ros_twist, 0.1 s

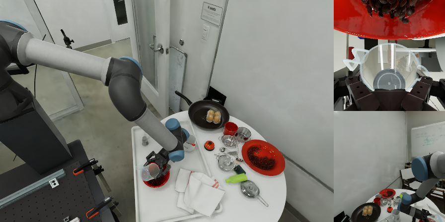R 357 -296 125, -96 -17 -24, 18 -98 0, 75. Camera 175 -684 1019, 42 56 -71, 80 -60 0

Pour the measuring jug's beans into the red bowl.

twist: {linear: {x: 0.024, y: 0.013, z: 0.031}, angular: {x: 0.02, y: -0.08, z: 0.02}}
gripper: {position: 0.035}
